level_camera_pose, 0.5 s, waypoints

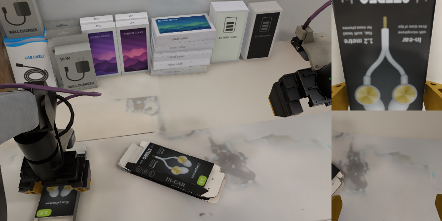R 251 403 425, -11 88 46, 97 -2 26, 93. L -213 580 354, 2 100 6, 100 -2 7, 71. Camera 620, 0 71 70, 100 0 0
R563601356489588546597498526093 L447645339502600506600498507071

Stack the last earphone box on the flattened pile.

R563601356489588546597499526093 L447638340502600506600498507070
